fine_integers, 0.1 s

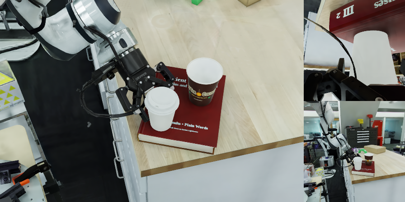R 467 82 82, 24 -78 -57, 96 29 0, 88. Camera 200 -456 871, 26 57 -78, 91 -41 0
46658,8243,8215,13505,18311,-7079,8820

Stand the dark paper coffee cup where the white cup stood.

46484,8546,8225,13541,18313,-7042,8820
